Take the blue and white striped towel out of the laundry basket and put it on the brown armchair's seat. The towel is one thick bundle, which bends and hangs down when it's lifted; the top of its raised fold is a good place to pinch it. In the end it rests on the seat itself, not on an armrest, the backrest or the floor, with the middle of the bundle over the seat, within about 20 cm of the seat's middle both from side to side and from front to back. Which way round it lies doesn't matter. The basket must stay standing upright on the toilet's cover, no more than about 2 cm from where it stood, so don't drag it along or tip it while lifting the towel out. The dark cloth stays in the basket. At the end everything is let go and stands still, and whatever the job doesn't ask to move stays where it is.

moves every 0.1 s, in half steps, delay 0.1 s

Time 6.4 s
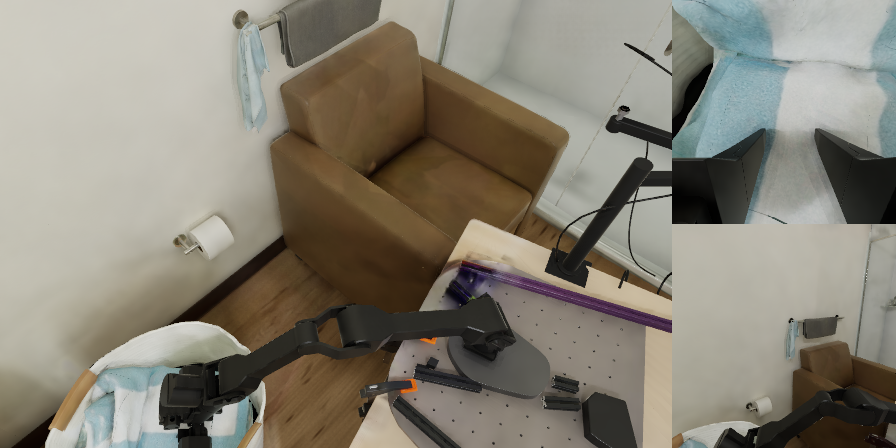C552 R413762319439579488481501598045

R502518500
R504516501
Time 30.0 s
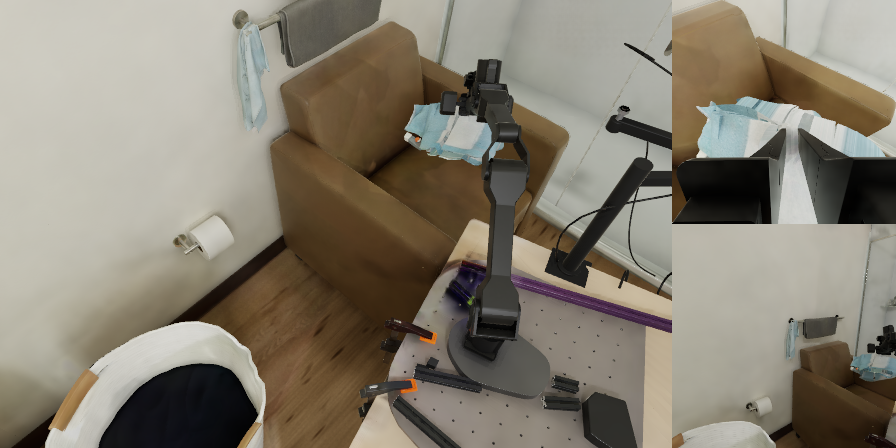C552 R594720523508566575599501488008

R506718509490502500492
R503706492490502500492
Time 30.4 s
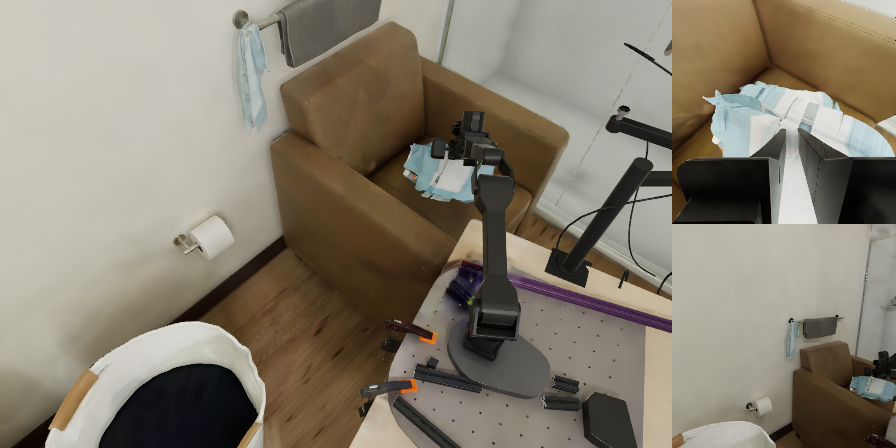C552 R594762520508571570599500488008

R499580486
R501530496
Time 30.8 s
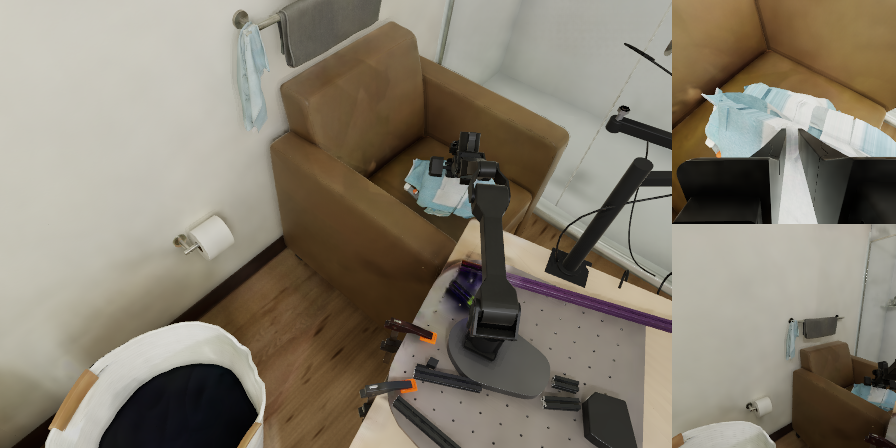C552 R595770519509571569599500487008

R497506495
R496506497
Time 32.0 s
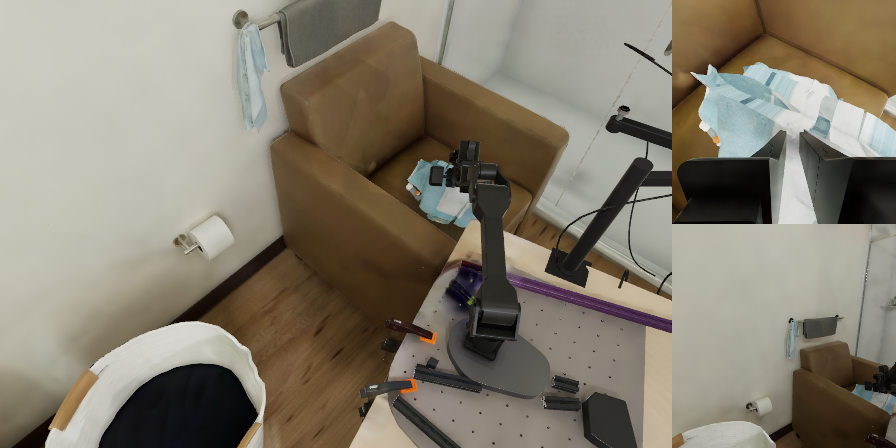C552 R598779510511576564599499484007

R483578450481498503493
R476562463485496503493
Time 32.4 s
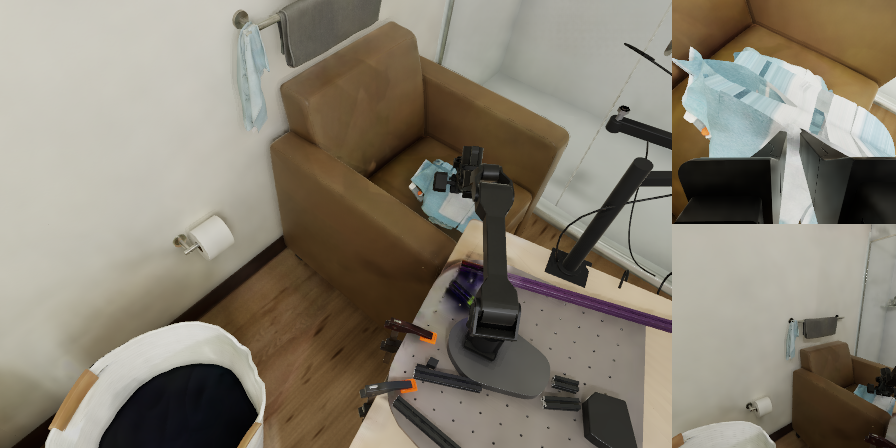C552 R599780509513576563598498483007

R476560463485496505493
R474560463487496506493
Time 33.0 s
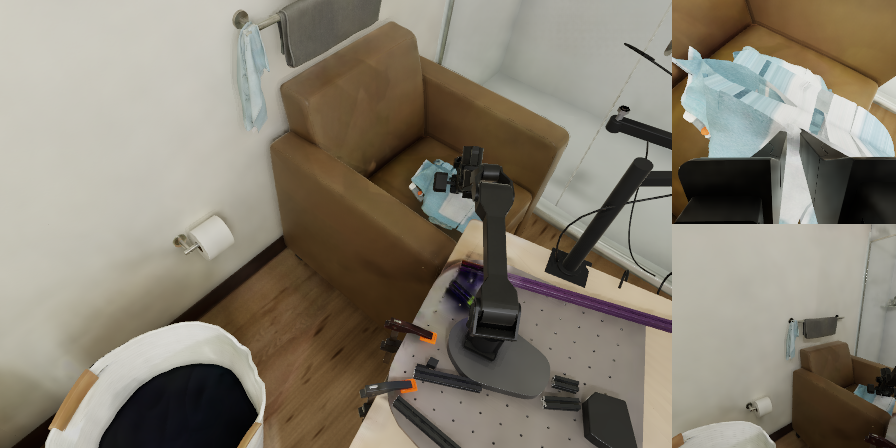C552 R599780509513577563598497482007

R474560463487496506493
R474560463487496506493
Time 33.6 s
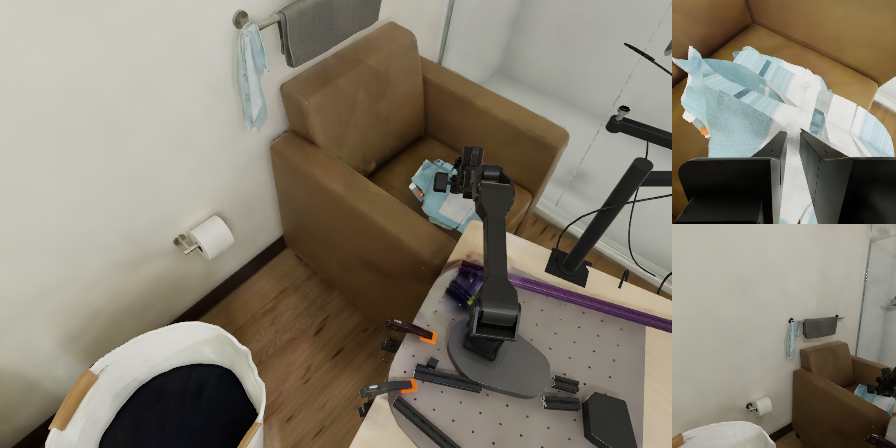C552 R600780509513577563598498483007

R486534475491498502493
R489534473491498502493
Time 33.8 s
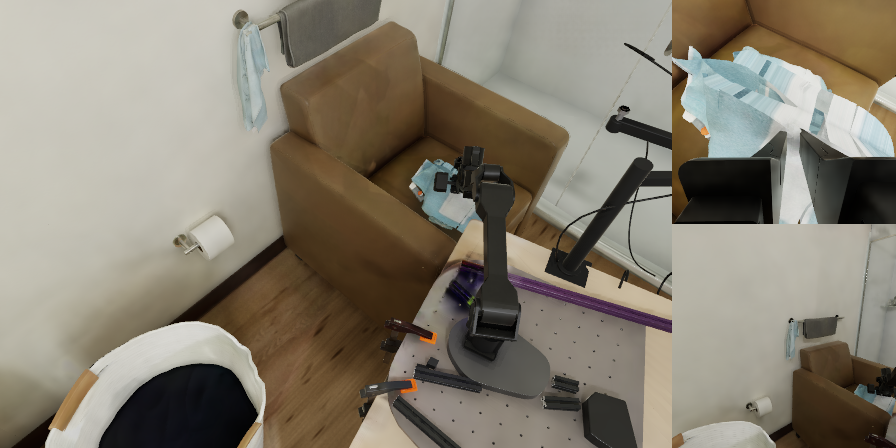C552 R600780509513577563598498483007

R488532475491498502493
R488532475491498502493
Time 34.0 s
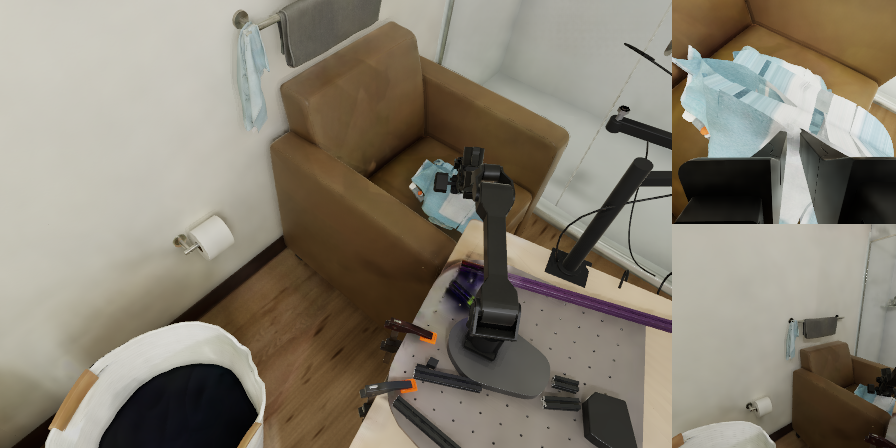C552 R600780509513576563598498482007

R488532477491498502493
R486532479491498502493
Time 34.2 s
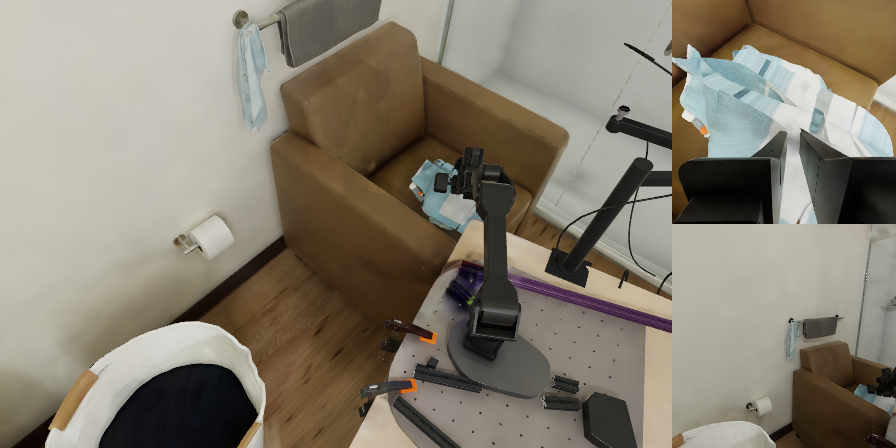C552 R600780508513576563598498482007

R488532479491498502493
R488532479491498502493
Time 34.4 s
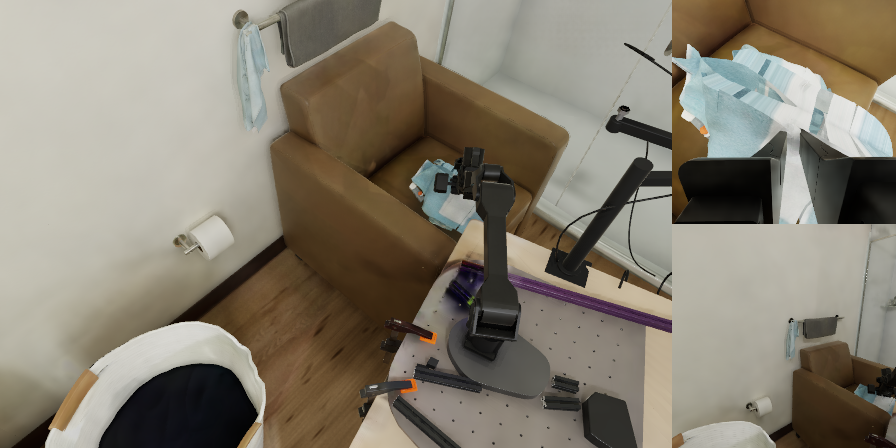C552 R600780508513577563598498482007

R488534477491498502529
R486534477491496502529
R488532479491496502526
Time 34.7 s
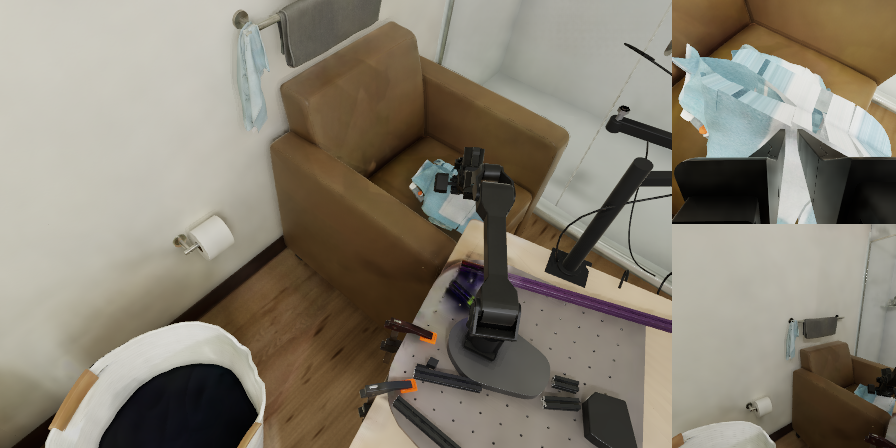C552 R600779509514576563598497482022

R486536477491498502513
R484536479491498504513
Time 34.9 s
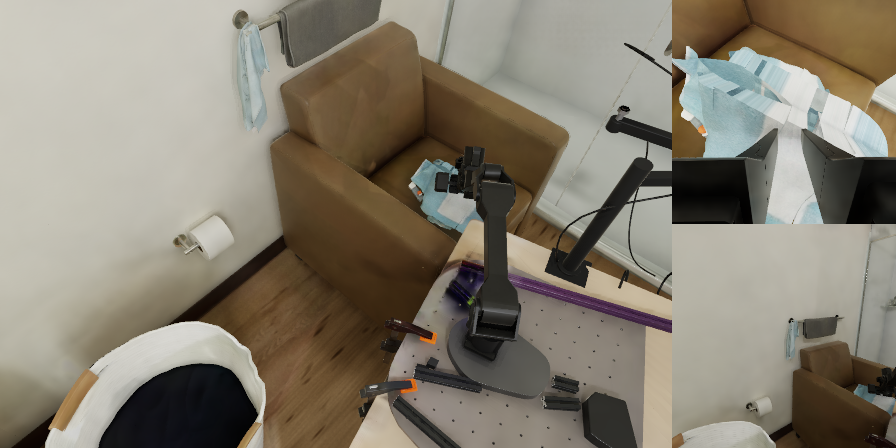C552 R600779509514576563598497482022

R484538477489498504513
R484524475491496502540
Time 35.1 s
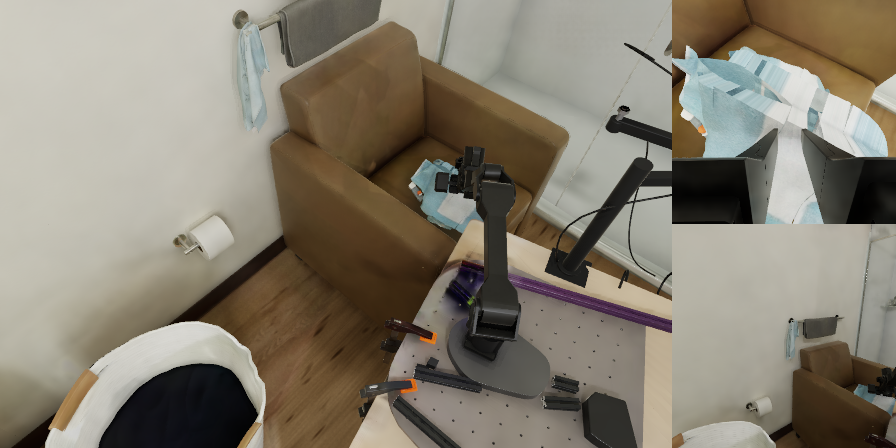C552 R600779509514577563598497482022

R483514470491496502540
R483508468491498502540
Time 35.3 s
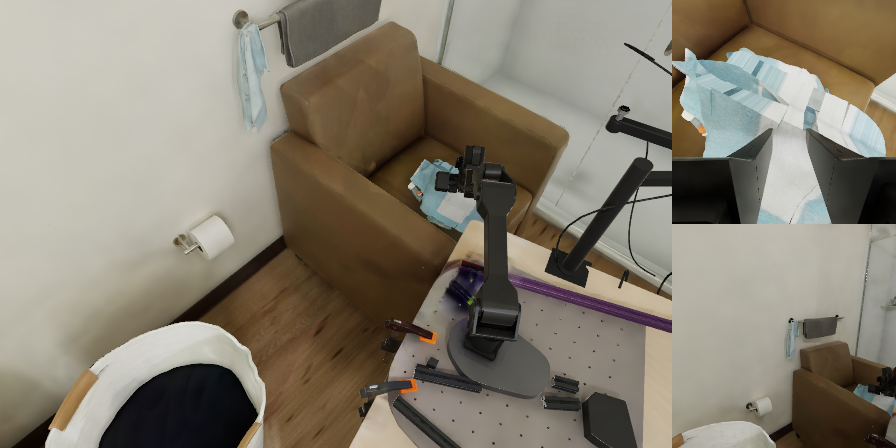C552 R600778508514577563598497482051

R481506470491496502534
R484508477493496503525
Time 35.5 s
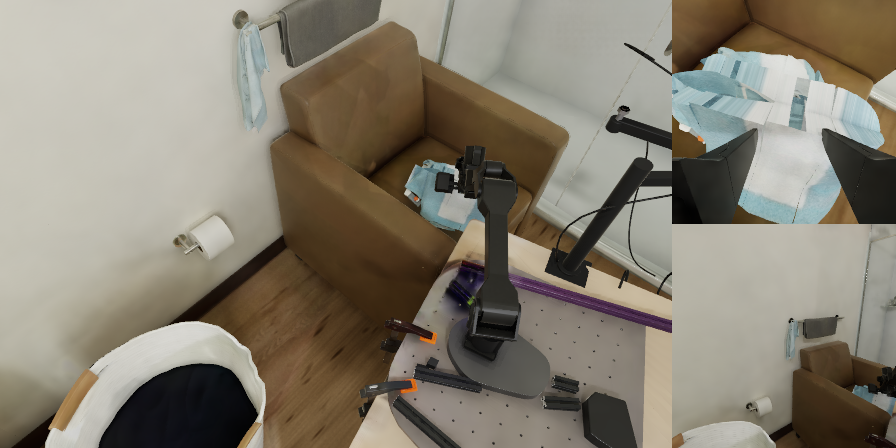C552 R600777505514578561598497482072

R484504479493496503514
R485496481493498503505
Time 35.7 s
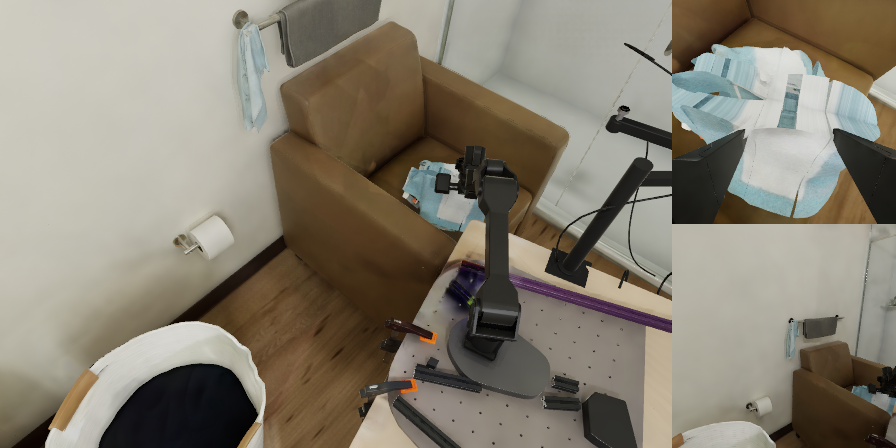C552 R599777504512579560598498483081

R485492481495498503505
R491484484
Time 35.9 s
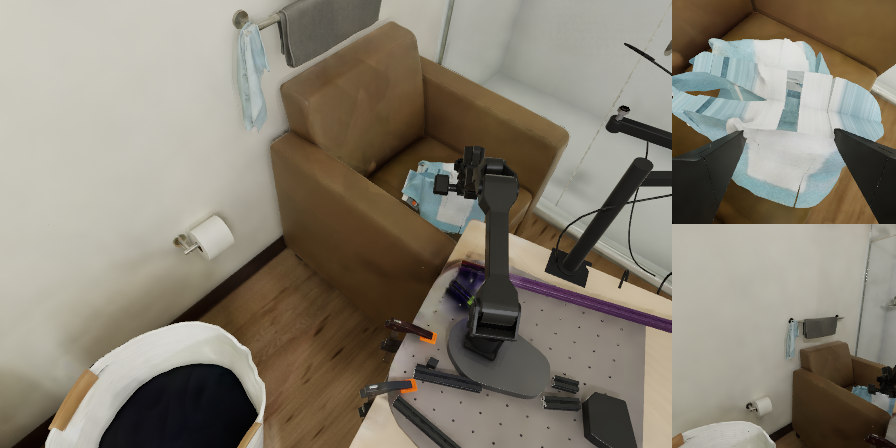C552 R597777501511581558599499484084

R494488489
R499494496
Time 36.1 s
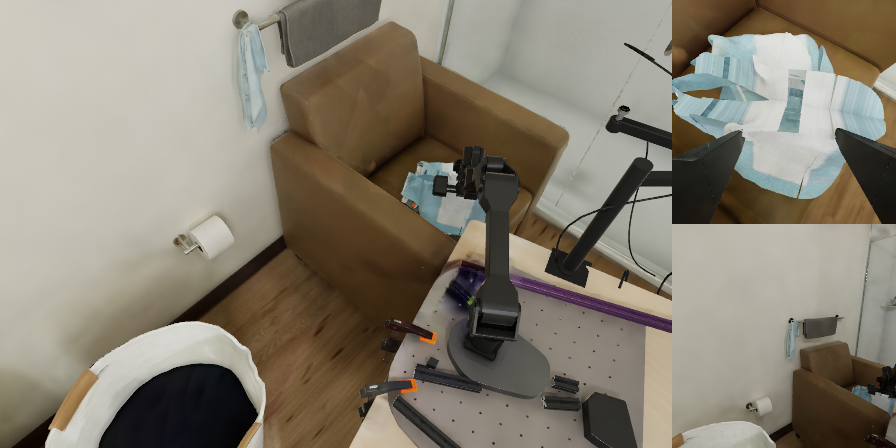C552 R596776500510581557599499484084

hold
hold
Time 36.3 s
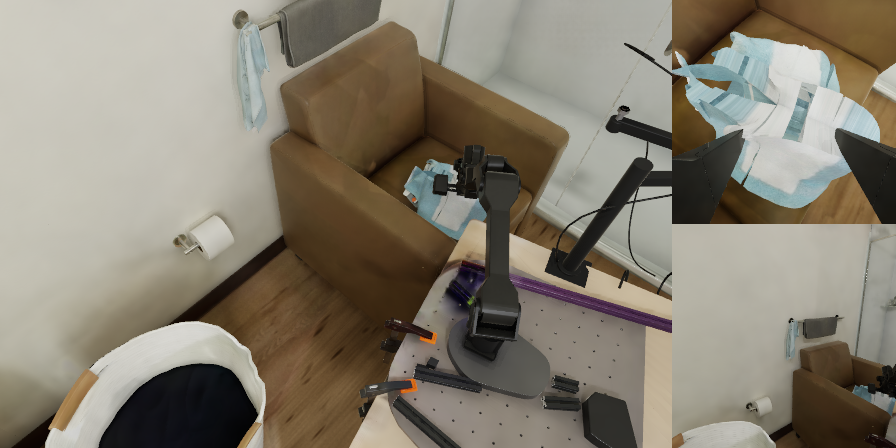C552 R596775500510581557599499484084

hold
hold
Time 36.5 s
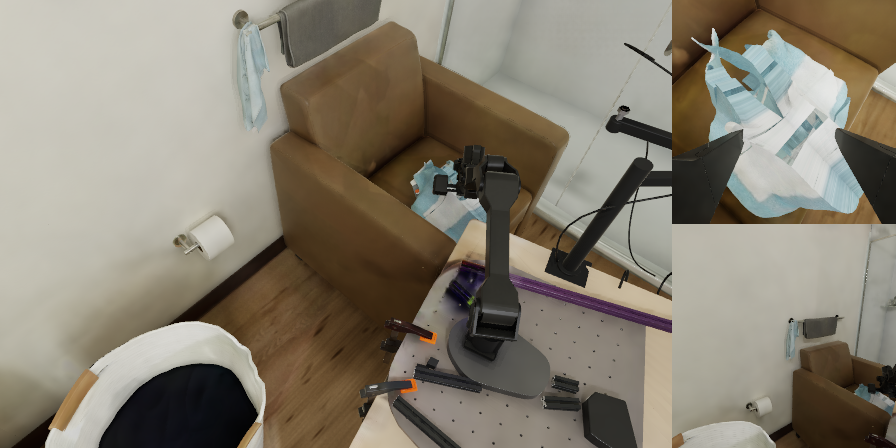C552 R596775500510581557599499484084

hold
hold
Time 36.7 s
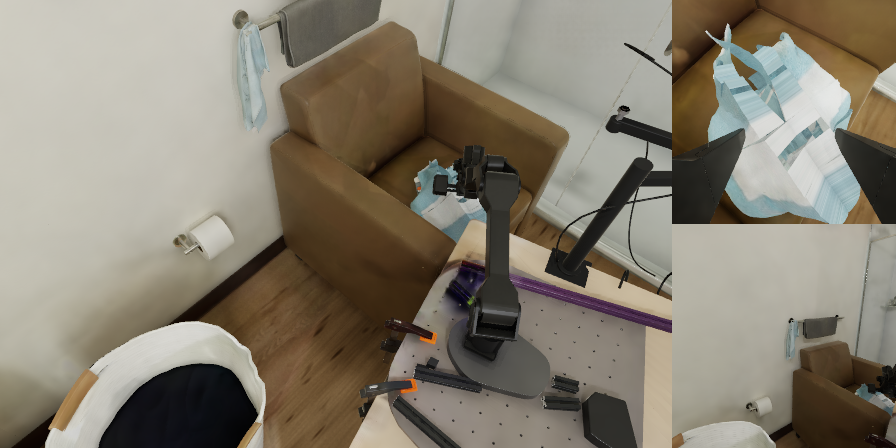C552 R596775500510581557599499484084

hold
R500490500
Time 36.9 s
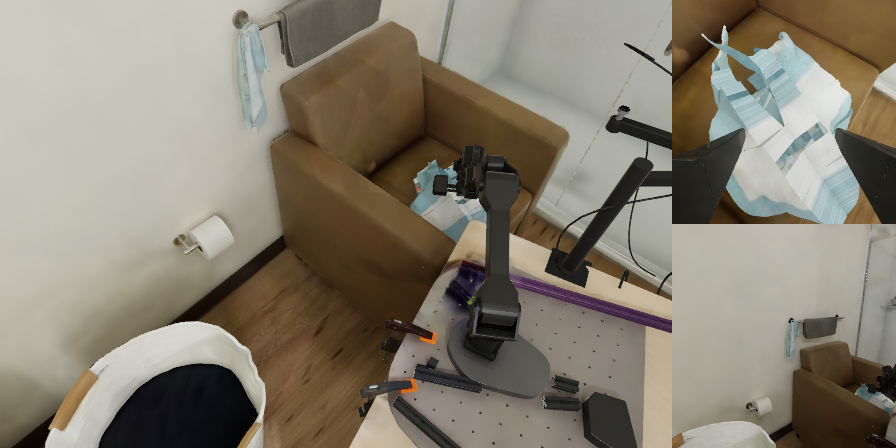C552 R596775500510581557599499485084

R498464498498498500500
R500430490
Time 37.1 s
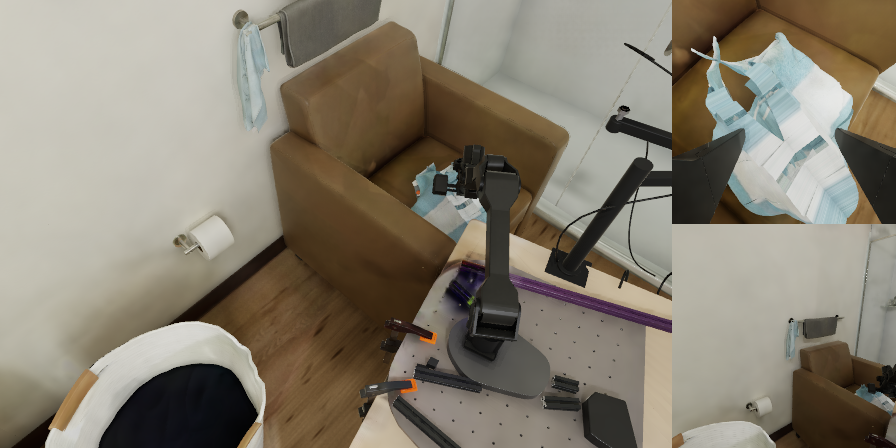C552 R596773500509582557599499485084

R501400482496498501500
R499382471496496501500
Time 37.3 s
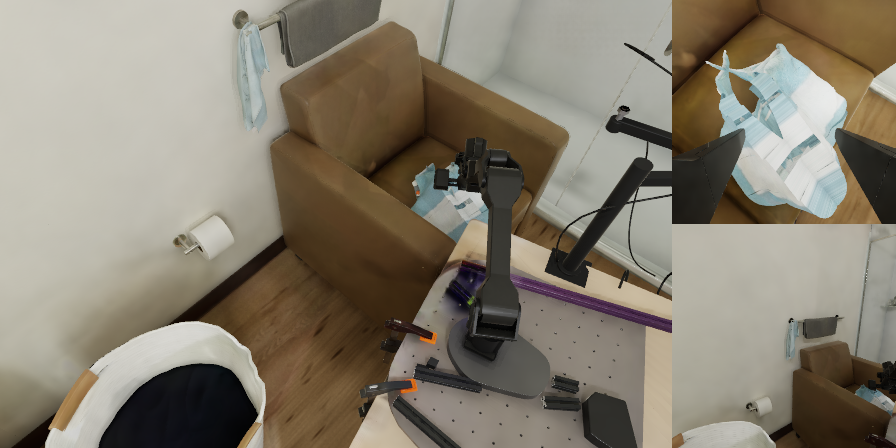C552 R596763499509582556599499486084

R497370459496496501500
R493368448496494501500
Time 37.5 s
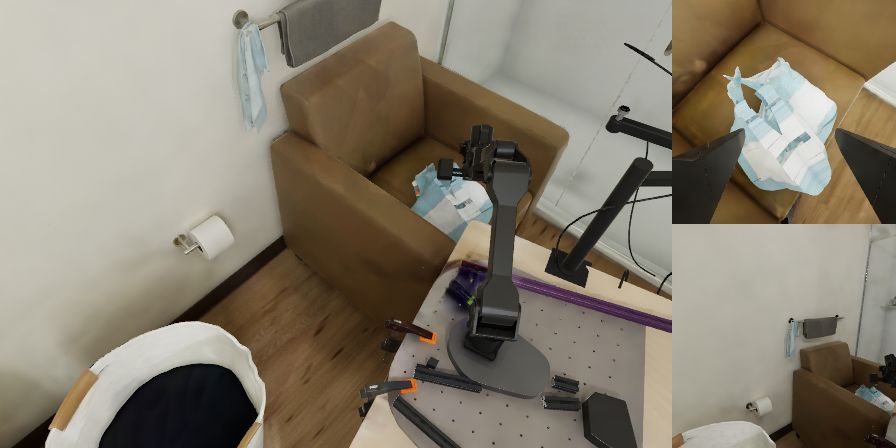C552 R596750495508583555599500487084

R493376438494494501500
R492388435494496501500
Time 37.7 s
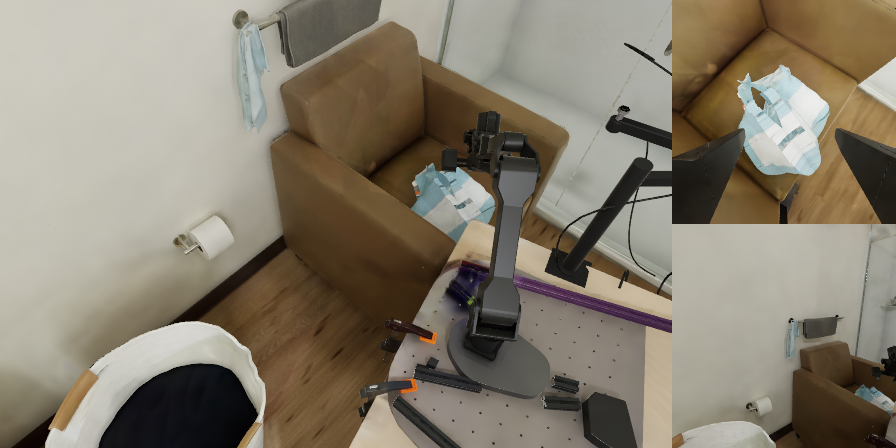C552 R595736490506584554599500490084

R494410436
R493434448498498502500
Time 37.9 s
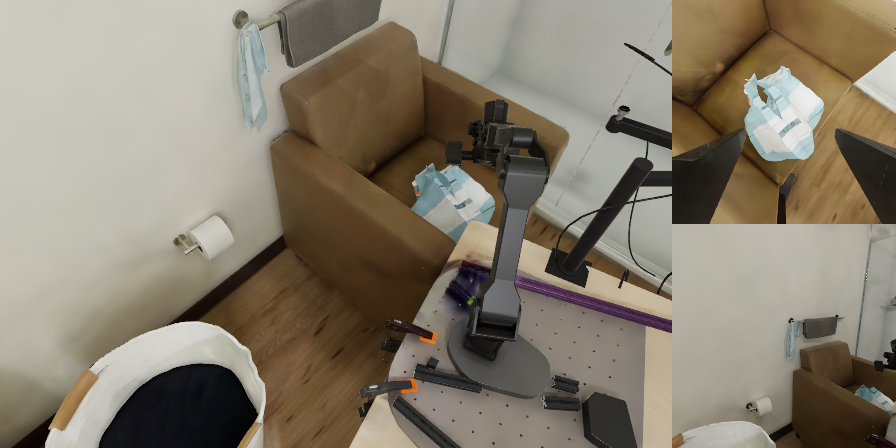C552 R594726484505585553599500490084

R494464466
R497486485
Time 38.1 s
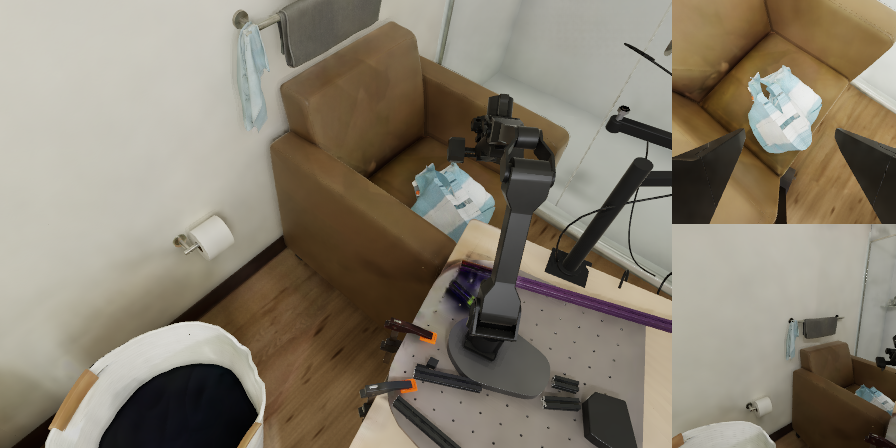C552 R594721480504585553600501491084

R499500496
hold
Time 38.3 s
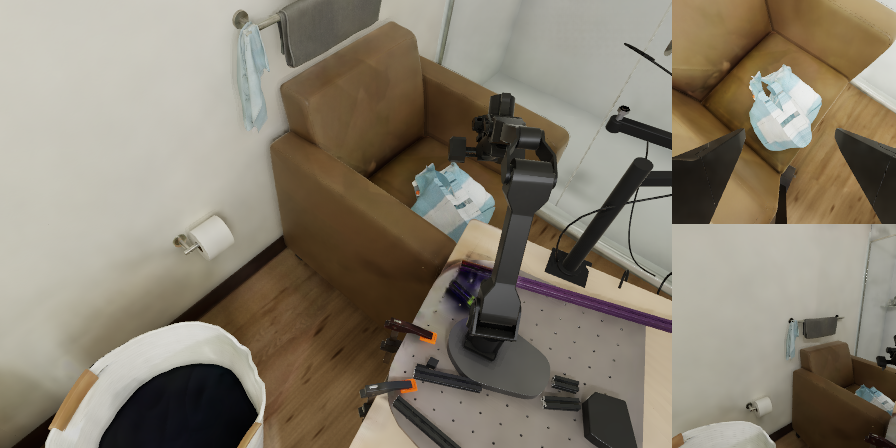C552 R594721480504585553600501491084

hold
hold
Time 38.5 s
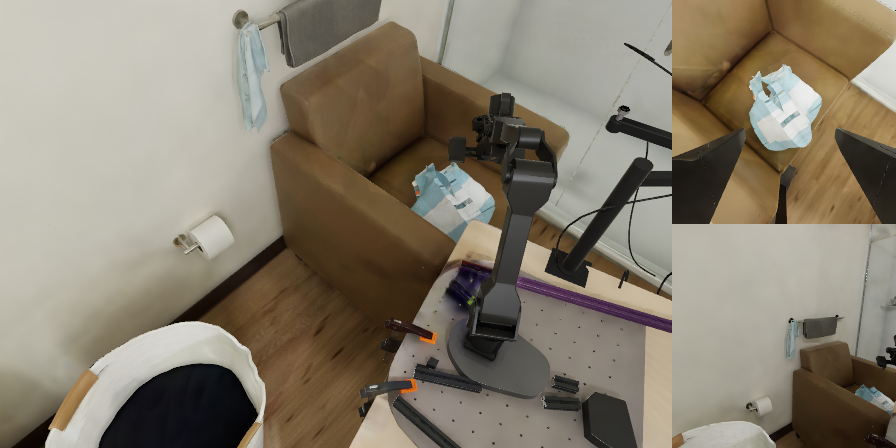C552 R594721480504585553600501491084

hold
hold
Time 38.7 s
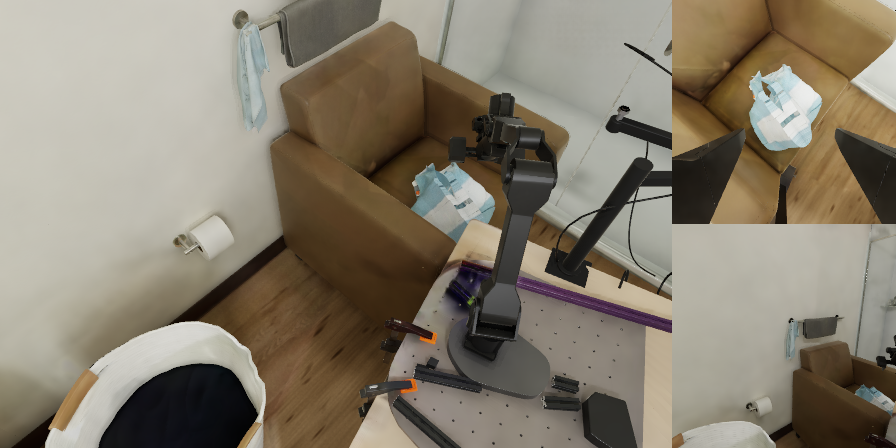C552 R594721480504585553600501491084

hold
hold
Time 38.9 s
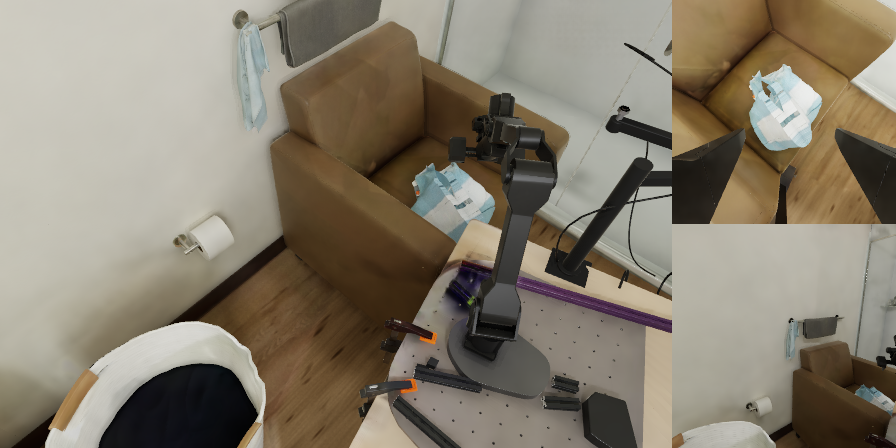C552 R594721480504585553600501491084

hold
hold
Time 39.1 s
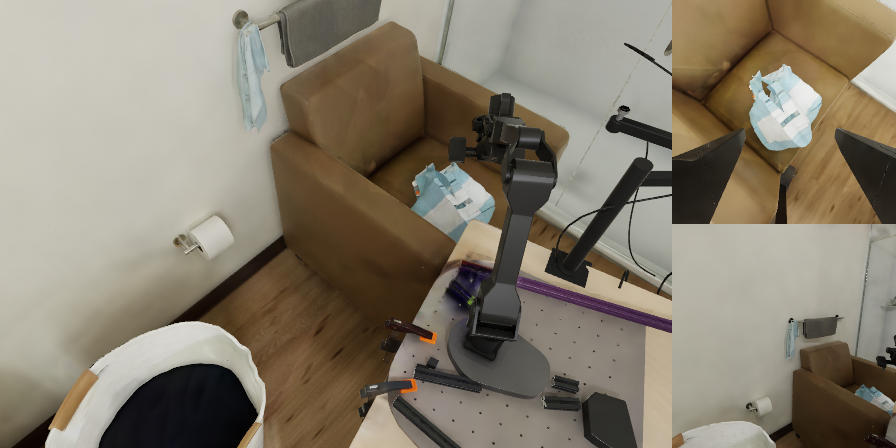C552 R594721480504585553600501491084

hold
hold
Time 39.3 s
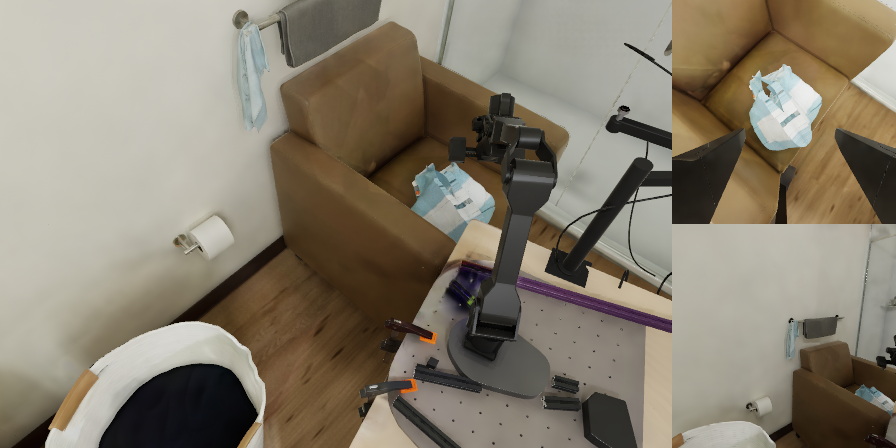C552 R594721480504585553600501491084

hold
hold
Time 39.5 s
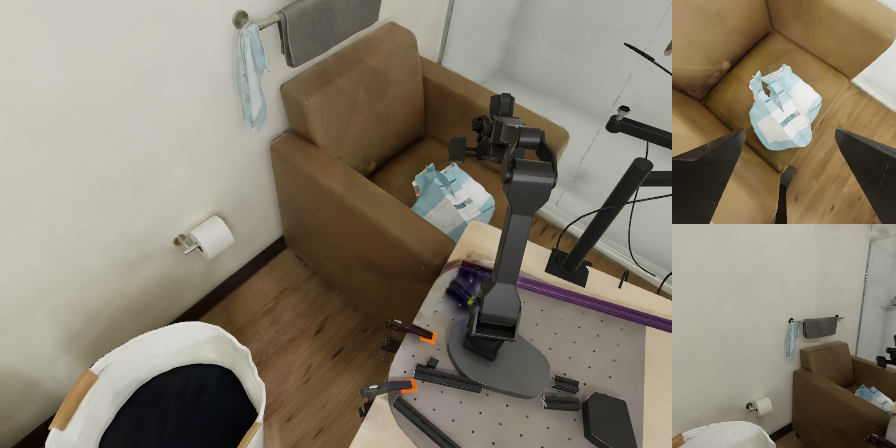C552 R594721480504585553600501491084

done
